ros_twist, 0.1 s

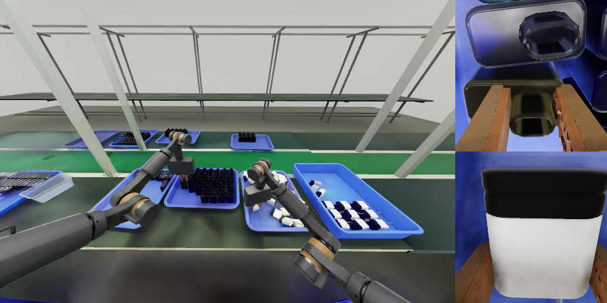R 502 -145 21, 0 1 -100, 34 -94 -1, 37. L 646 256 73, 0 0 -100, -4 -100 0, 17. Base. Camera 96 0 613, 85 0 -53, 1 -100 0

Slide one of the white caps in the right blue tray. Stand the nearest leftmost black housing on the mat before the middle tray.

right_twist: {linear: {x: -0.043, y: -0.045, z: 0.004}, angular: {x: -0.02, y: -0.01, z: 0.00}}
right_gripper: {position: 0.000}
left_twist: {linear: {x: 0.000, y: 0.000, z: 0.000}, angular: {x: 0.00, y: 0.00, z: 0.00}}
left_gripper: {position: 0.000}
cmd_vel: {linear: {x: 0.000, y: 0.000}, angular: {z: 0.00}}
